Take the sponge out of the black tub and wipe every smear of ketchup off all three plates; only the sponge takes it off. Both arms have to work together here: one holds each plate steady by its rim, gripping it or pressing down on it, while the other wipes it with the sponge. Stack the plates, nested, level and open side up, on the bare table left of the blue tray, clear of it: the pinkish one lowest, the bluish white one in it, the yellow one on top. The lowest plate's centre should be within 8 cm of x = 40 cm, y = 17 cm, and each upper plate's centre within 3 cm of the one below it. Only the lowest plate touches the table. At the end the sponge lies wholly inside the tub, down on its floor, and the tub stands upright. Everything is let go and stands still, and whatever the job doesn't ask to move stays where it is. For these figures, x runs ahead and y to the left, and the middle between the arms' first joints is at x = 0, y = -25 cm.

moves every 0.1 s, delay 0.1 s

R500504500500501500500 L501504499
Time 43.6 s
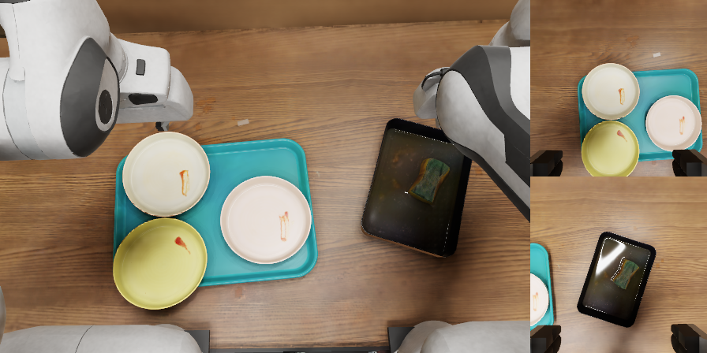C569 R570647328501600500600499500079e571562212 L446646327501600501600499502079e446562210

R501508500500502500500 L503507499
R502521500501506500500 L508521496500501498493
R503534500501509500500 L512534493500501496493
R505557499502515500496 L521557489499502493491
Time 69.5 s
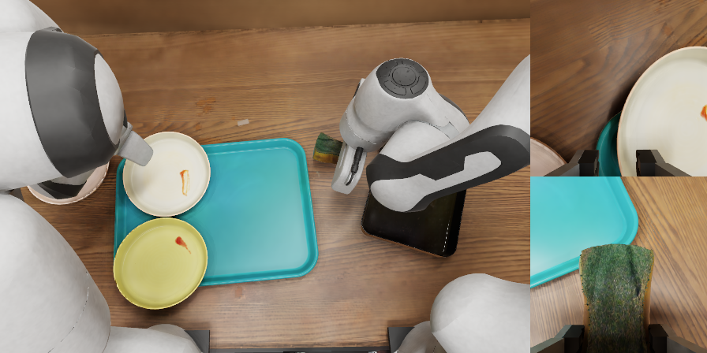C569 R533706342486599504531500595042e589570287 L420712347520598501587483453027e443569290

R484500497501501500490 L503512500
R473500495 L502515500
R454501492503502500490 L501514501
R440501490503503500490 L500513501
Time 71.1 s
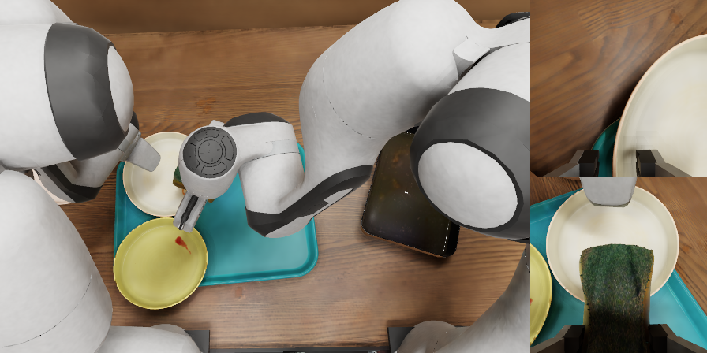C569 R462705326482596520543489590042e547576293 L422719347520598500587483453027e443573295

R480523504
R489517505
R494513505
R496510505
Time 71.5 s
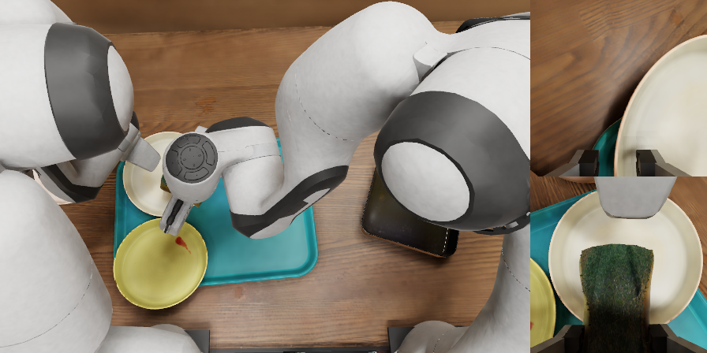C569 R457709326482596519543490590042e542580296 L422719347520598500587483453027e443573295

R496509504
R495509503
R495509502
R495507501
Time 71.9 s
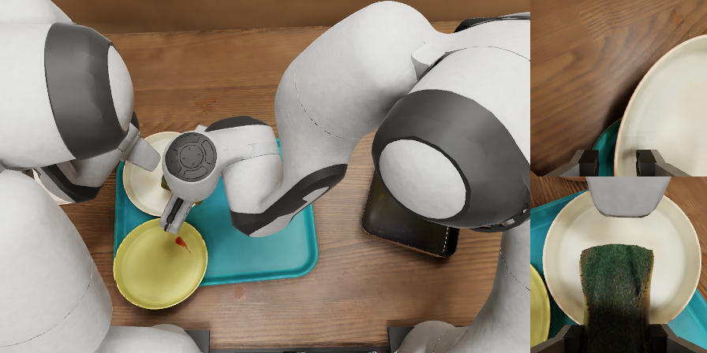C569 R457710327483597520543490590042e541581297 L422719347520598500587483453027e443573295

R496505500
R498502500
hold
R501497500
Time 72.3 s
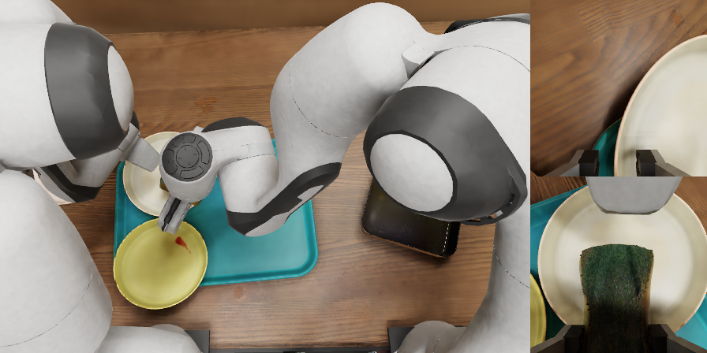C569 R456712327483597519544490589042e540583298 L422719347520598500587483453027e443573295

R501497499
R501497499
R502497499
R502497499
R502497499
R502497499
R502497499
R502497499 L500500500500500499474
R502497500 L500500500500500499474
R502498499 L500500500500500500488
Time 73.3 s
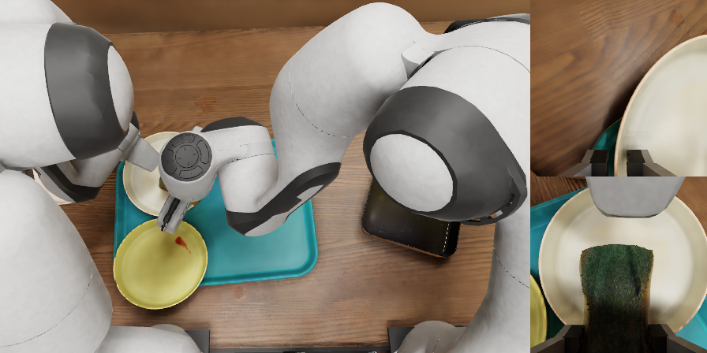C569 R455712327483597519543490590042e540583298 L422719347520598501587483453009e443573295

R503499499
R503500498
R503500498
R496504501
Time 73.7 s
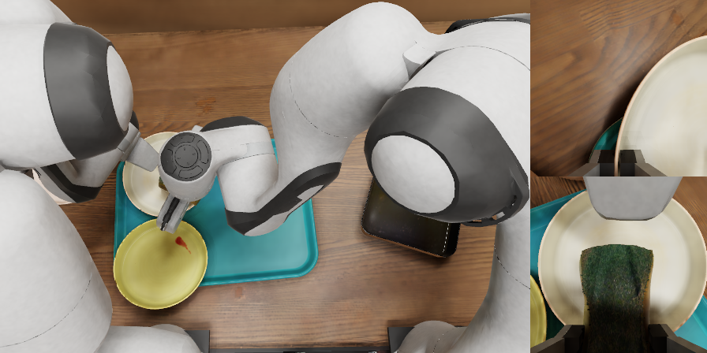C569 R455711327483597519543490589042e540583298 L422719347520598501587483453004e443573295

R489507505
R481513508
R473520510
R470529509
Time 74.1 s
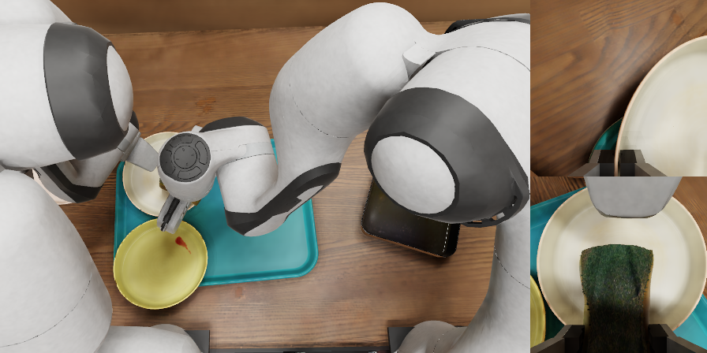C569 R455711328484597520543489589042e540583298 L422719347520598501587483453004e443573295

R470538508
R474541507
R478540508
R487532510
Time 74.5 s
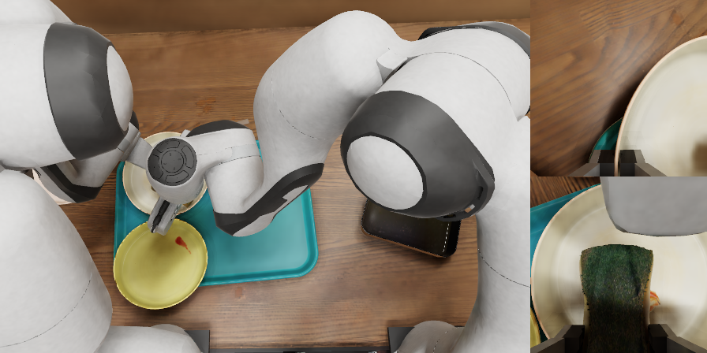C569 R450717328484597520544489589042e536588301 L422719347520598501587483453004e443573295

R494524513
R502516523
R506510532
R504508535
